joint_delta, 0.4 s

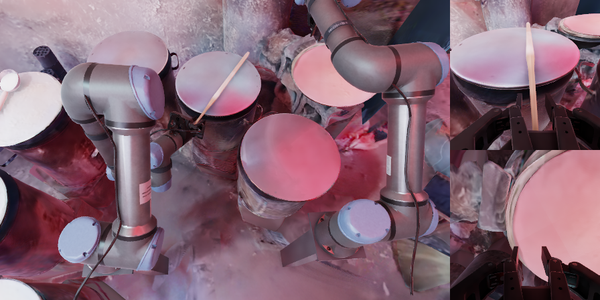R joints -86 -140 -44 -86 90 51, 823 -459 918, 0 0 -100, -74 -68 0, 36. L joints -100 -135 -142 68 70 10, 473 76 816, 75 -48 -46, -54 -84 0, 36. Camera -145 7 1715, 47 -3 -88, -6 -100 0

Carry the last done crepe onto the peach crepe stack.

R500500500500500500500 L508567473459493504499
